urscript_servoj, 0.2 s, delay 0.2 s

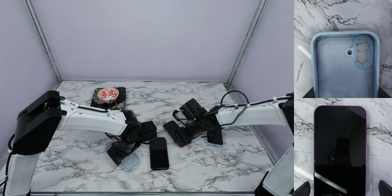R joints 41 95 49 -20 5 9, 283 -177 26, 39 21 -90, 51 -86 1, 89. L joints -65 120 85 -62 -17 -112, 199 95 15, 23 23 -94, 72 -69 1, 75. Camera -180 -1 645, 76 -1 -65, 0 -100 1
servoj([0.7079, 1.6507, 0.8636, -0.3485, 0.0843, 0.1531]) # right
rq_move(15) # right
servoj([-1.1319, 2.0952, 1.4791, -1.0768, -0.2998, -1.9549]) # left
rq_move(53) # left

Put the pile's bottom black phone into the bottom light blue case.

servoj([0.7088, 1.6465, 0.8832, -0.2986, 0.0854, 0.1555]) # right
rq_move(13) # right
servoj([-1.1287, 2.0969, 1.4710, -1.0898, -0.3111, -1.9527]) # left
rq_move(81) # left
